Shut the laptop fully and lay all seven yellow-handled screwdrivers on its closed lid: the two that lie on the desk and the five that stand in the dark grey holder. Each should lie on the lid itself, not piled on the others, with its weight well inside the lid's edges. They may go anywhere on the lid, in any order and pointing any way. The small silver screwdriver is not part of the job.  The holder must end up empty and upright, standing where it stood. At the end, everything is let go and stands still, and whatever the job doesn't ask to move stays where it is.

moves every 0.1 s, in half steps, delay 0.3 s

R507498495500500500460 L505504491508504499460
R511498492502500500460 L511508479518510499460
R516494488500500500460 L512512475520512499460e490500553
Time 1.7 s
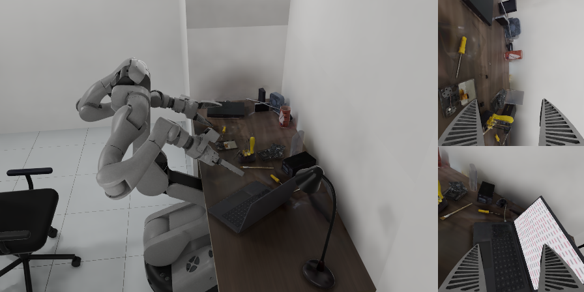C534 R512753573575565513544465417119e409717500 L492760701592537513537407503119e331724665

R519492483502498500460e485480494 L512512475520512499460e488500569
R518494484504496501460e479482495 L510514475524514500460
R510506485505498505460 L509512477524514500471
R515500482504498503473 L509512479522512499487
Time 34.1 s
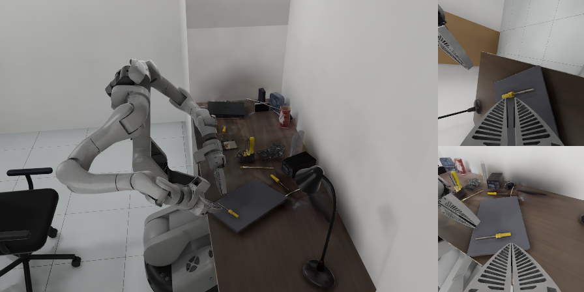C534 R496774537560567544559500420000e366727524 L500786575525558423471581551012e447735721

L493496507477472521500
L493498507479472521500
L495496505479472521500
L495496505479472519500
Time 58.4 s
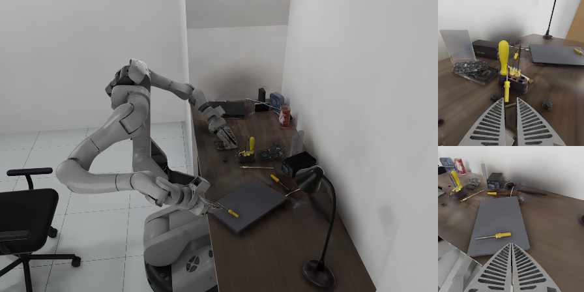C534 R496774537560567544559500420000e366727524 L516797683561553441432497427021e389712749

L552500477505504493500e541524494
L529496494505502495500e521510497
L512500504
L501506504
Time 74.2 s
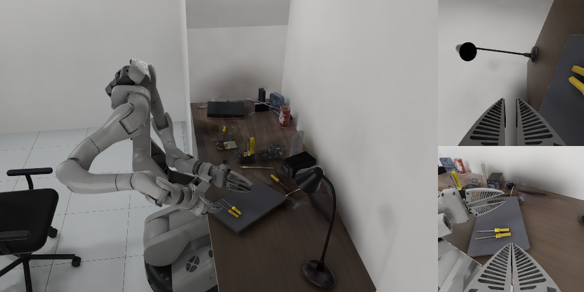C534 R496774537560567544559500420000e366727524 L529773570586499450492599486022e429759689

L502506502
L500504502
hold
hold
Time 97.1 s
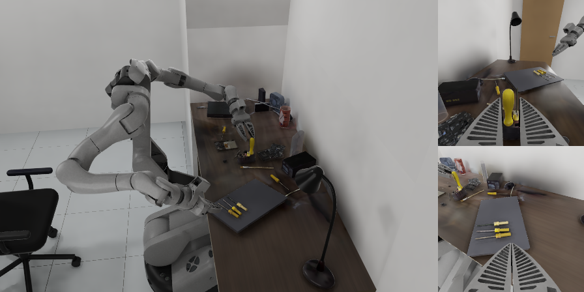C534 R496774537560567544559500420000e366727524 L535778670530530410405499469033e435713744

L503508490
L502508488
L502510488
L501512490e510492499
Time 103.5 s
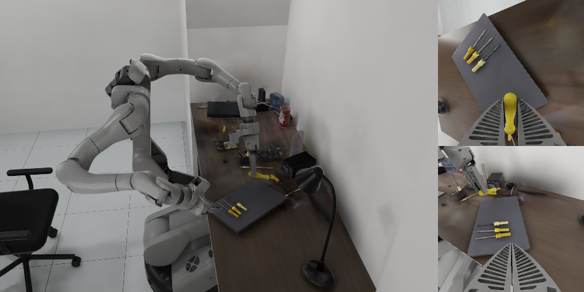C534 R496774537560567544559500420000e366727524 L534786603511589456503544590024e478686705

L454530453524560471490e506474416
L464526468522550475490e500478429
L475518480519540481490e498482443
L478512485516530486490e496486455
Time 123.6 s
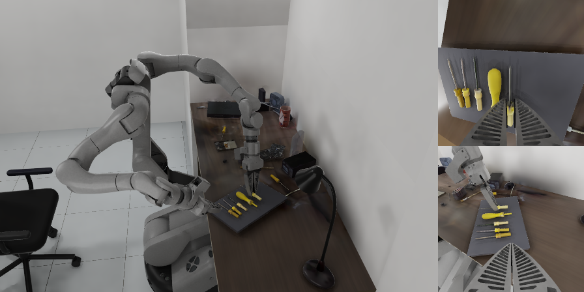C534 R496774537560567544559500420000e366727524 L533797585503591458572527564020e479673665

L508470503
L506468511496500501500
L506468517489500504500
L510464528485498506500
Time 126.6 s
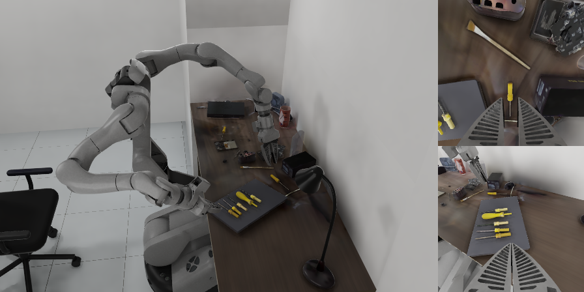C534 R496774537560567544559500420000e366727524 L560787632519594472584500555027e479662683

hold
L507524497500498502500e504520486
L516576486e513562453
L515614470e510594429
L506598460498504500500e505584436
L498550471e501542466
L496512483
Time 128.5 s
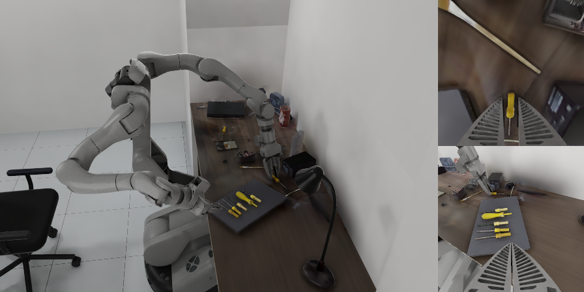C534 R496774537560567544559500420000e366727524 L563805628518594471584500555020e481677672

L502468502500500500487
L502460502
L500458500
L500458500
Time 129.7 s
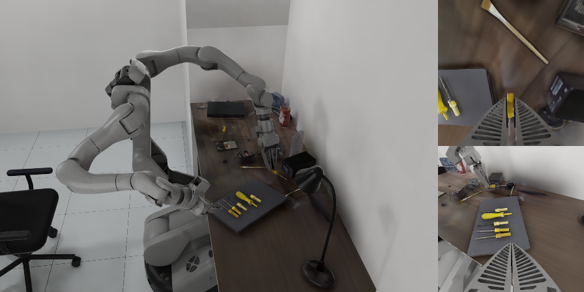C534 R496774537560567544559500420000e366727524 L558789623517590460578513561014e480665683

L500496500
L500496498
L500496498
L502496498
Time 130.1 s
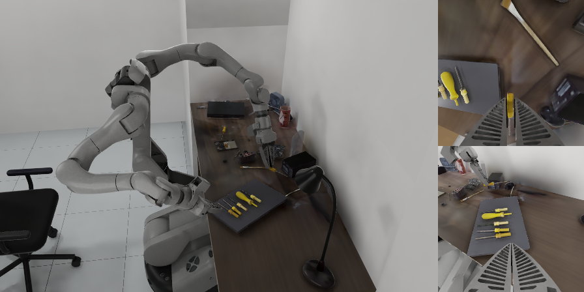C534 R496774537560567544559500420000e366727524 L556786622516587454574520564014e479664691

hold
hold
hold
hold
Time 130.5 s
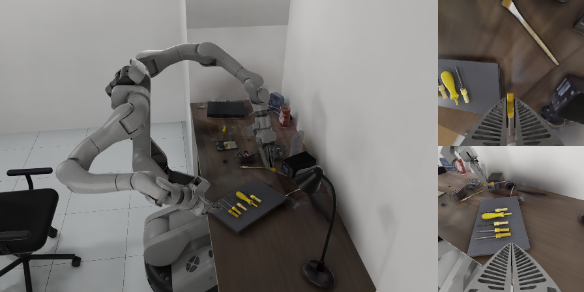C534 R496774537560567544559500420000e366727524 L556785622517587453574520565014e479663690

L492504485e501500494
L472516445502504498490e502498474
L443534403504506499490e502496448
L419548387508506499490e500494431
L408556400512504498490e498494429
L411554428514502500490e495496437
L437538460510502499490e496498457
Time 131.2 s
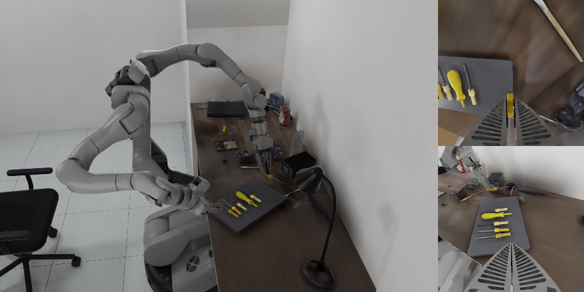C534 R496774537560567544559500420000e366727524 L549790610516588455574519564014e479663685

L474518484e497498479
L494506497
hold
hold
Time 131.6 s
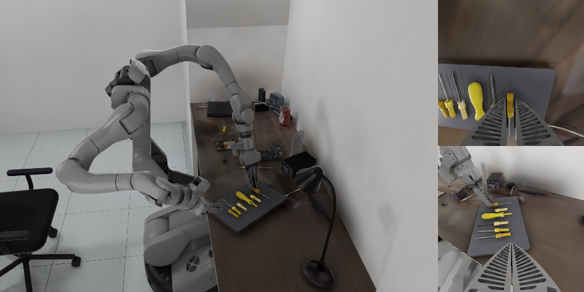C534 R496774537560567544559500420000e366727524 L535798597516591461575515565014e479662675

hold
hold
hold
hold
L500500500500500500515
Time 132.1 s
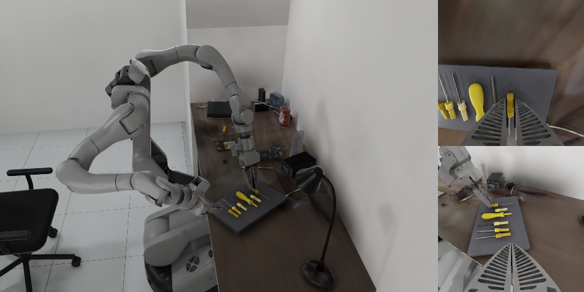C534 R496774537560567544559500420000e366727524 L535798597517591461575514565014e479662674

L500498500500500500515
L500490502500500500513
L502484502
L504476503
L502470502
L499476504498494498500
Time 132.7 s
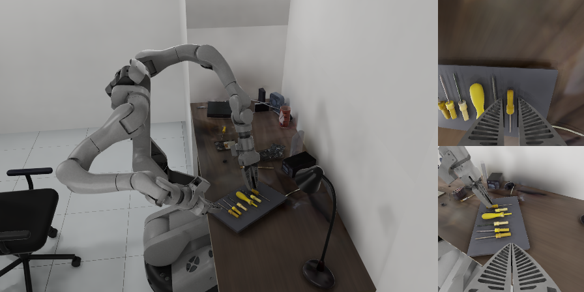C534 R496774537560567544559500420000e366727524 L534797597517591461575514565027e478661674

L499484508499486494500
L497484510497478490500
L497480510496474487500
L496480512494474485500
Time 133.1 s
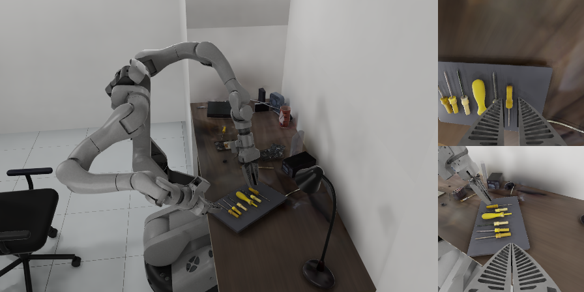C534 R496774537560567544559500420000e366727524 L535794598519591462573513567027e478658676

L496480512494472485500
L494480511494472485500
L493480509494472485500
L491482509494472487500
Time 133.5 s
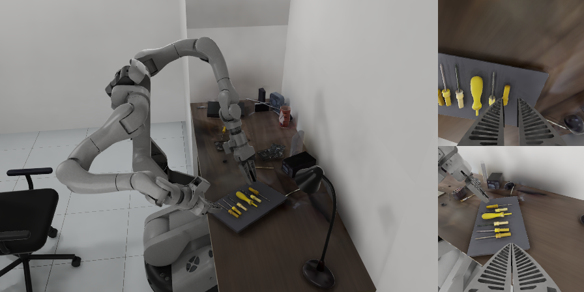C534 R496774537560567544559500420000e366727524 L534791601534587465561508579027e477655684

L491482509494474487500
L493490503495484493500
L496496497
L503496496
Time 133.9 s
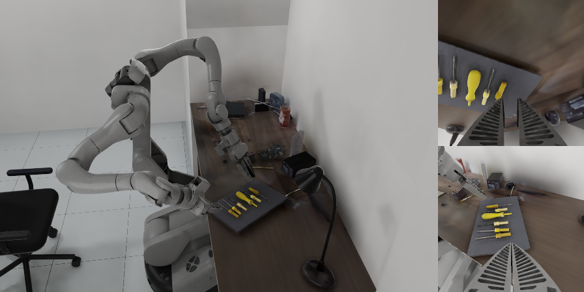C534 R496774537560567544559500420000e366727524 L533787604550582471544504590027e477656687

L503496496
L501496494
L501496494
L503496496
L502498498
hold
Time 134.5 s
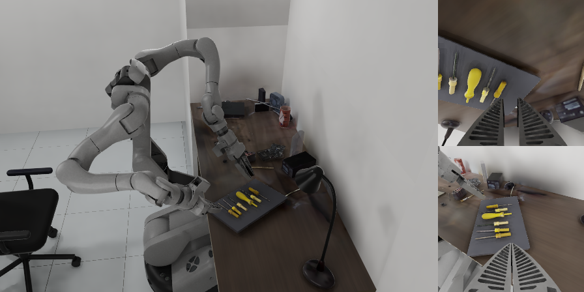C534 R496774537560567544559500420000e366727524 L532787605552581473540505592027e478657688

hold
L511498520500494500500e499496508
L539494578500476502500e494488527
L569490666499448504500e484476554
L582482744499422506500e472468579
L567474803497402506500e459464599
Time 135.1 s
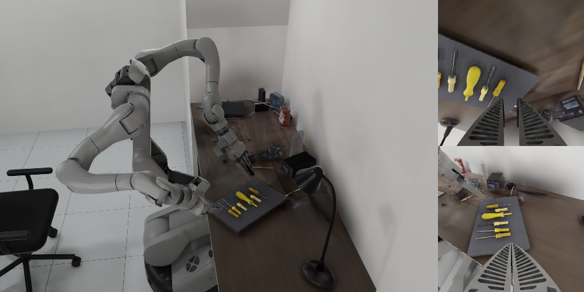C534 R496774537560567544559500420000e366727524 L534786608553581474537506593027e477657690

L527472839493388507500e445464611
L502480708495430505500e461476571
L466482703493428505500e453480570
L406498759490402513500e432482591
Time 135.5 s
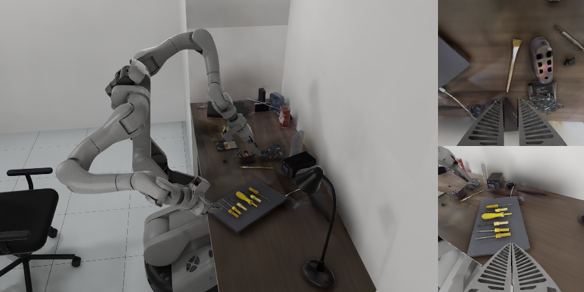C534 R496774537560567544559500420000e366727524 L546784659555583505480507598027e472651705

L355504772488386516500e416486603
L331510702483398518500e416494591
L328518637483414518500e422502576
L357514578486434514500e440506554
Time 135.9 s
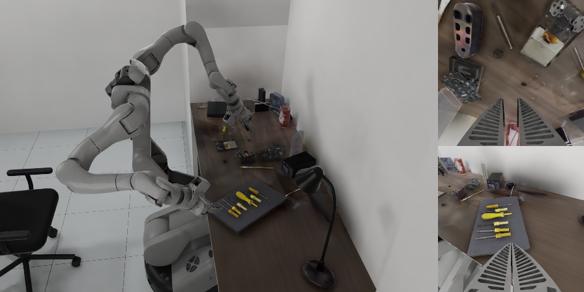C534 R496774537560567544559500420000e366727524 L534784708536588531426507567027e461648721

L408510535493460509500e463506531
L462504511497484504500e486504512
L486502502
L490502499
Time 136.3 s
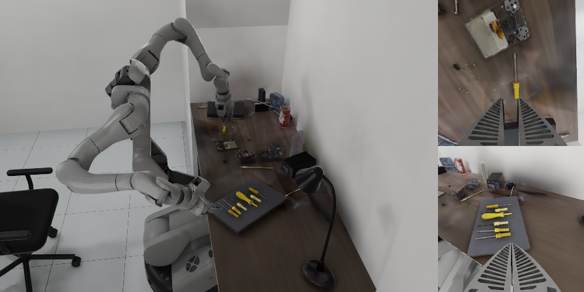C534 R496774537560567544559500420000e366727524 L504787733508594535402501519027e448648735

L490502499
L490504499
L490504499
L494502499
L496502499
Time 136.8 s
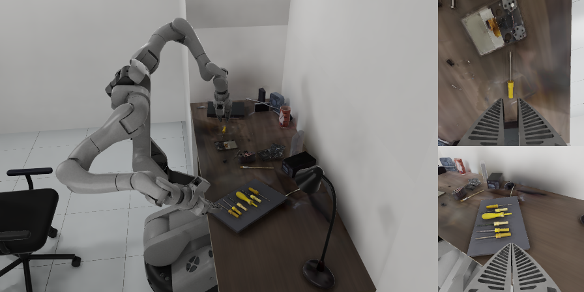C534 R496774537560567544559500420000e366727524 L501787734506594534401501515027e446648736

hold
hold
L503536508e517518496
L509606524e550556489
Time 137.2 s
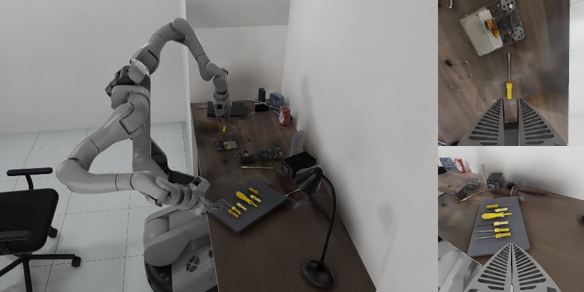C534 R496774537560567544559500420000e366727524 L500787734505594534401501514027e447649736

L506626527e557568486
L496576514e534542491
L498522500
L507502497
L508500497
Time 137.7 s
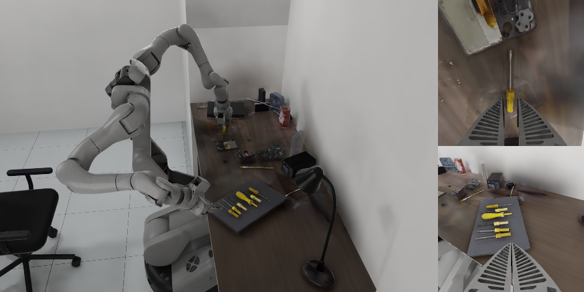C534 R496774537560567544559500420000e366727524 L501804738505594534401500514027e453657735

L508498497
L508498497
L507498497
L504498499
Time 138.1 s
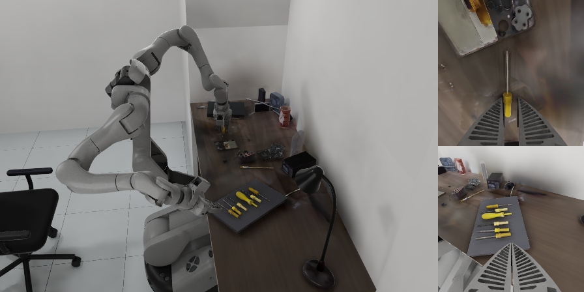C534 R496774537560567544559500420000e366727524 L501805738505594534401500514027e454658734

hold
hold
hold
L500498500500498500474
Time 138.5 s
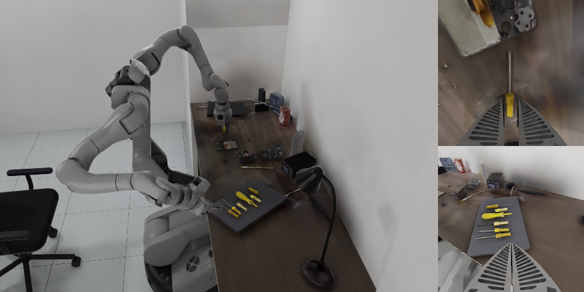C534 R496774537560567544559500420000e366727524 L501805738505594534401500514027e455658734

L500498500500498500474
L500488502500500500487
L500480502500500500487
L498470500500500500487
L498464498
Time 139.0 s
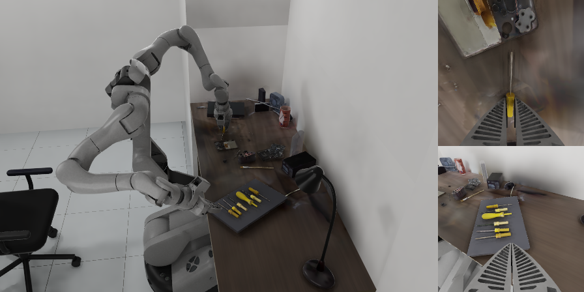C534 R496774537560567544559500420000e366727524 L502805738505594534401500514015e454657734

L500460498
L500460498e474482512
L501470494499510504490e480488509
L509480491501520504490
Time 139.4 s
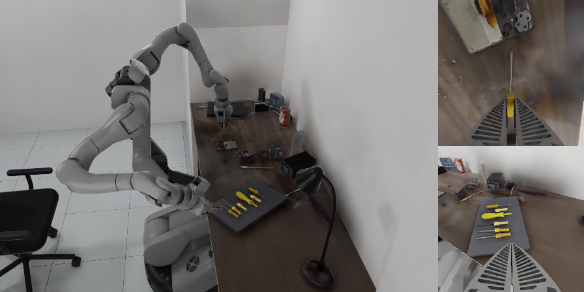C534 R496774537560567544559500420000e366727524 L502799738505594534401500514015e452654735

L510482487503530507490
L512478484504536511490
L513476482504540511490
L514476488504540511490e497480490
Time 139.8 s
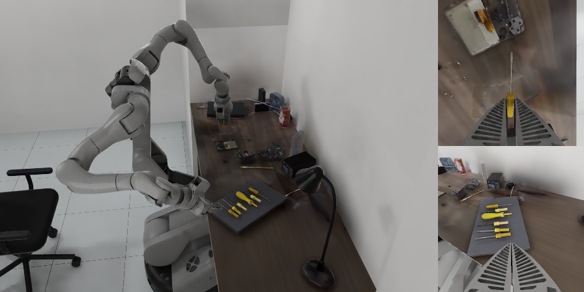C534 R496774537560567544559500420000e366727524 L501794736505594534402497522015e449650735

L512476486504540511490e497482492
L514476486504538511490
L514476488507538509490
L514476488507538509490
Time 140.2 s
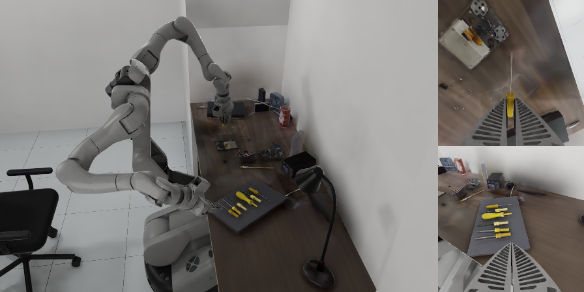C534 R496774537560567544559500420000e366727524 L503790732506594534412489546015e449646732

L512478486504540511490
L514476488506540511490
L508484497505524507490
L508492503502508500490
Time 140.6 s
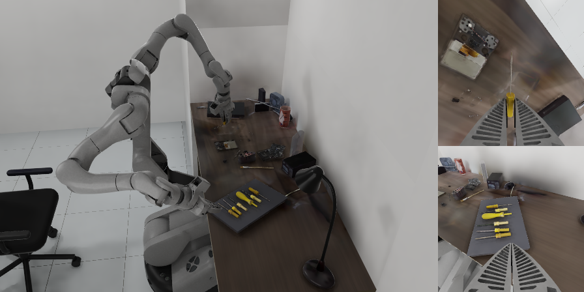C534 R496774537560567544559500420000e366727524 L505786728508594534428481567015e450642729

L507496505
L505498505
L504500503
L504500503
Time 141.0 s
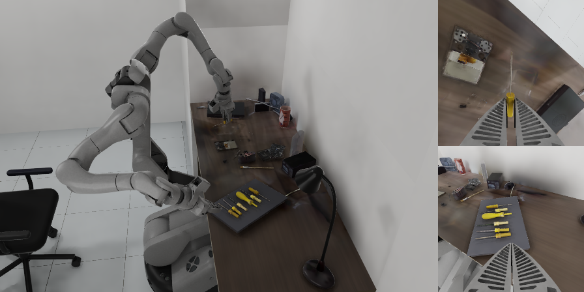C534 R496774537560567544559500420000e366727524 L505784727508593535438478575015e450639727

hold
hold
hold
hold
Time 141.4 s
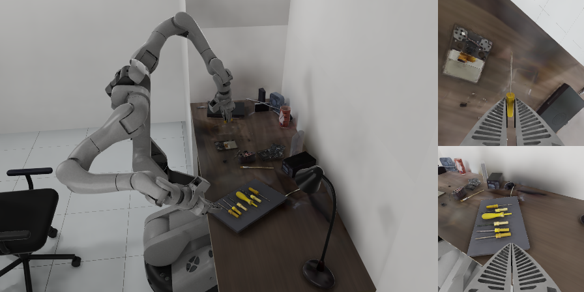C534 R496774537560567544559500420000e366727524 L506783727509593535438478576015e450639727

L510500497500504500490e505502497
L536498487501512496490e514502490
L573494468501524492490e523506481
L605492447502538488490e534510473
L625494421502548488490e543516466
